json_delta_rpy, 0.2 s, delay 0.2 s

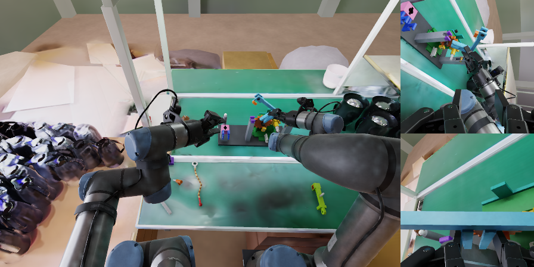R 639 -340 209, 72 42 -55, 0 -79 -61, 37. L 381 -49 409, 59 -70 -40, 20 -36 91, 40. Camera -85 -1 914, 65 2 -76, 3 -100 -1

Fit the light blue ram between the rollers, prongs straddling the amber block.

{"right": {"position": {"x": -0.1, "y": -3.3, "z": -5.1}, "rotation": {"roll": -1.5, "pitch": 0.3, "yaw": 0.0}, "grip": 0.00}}
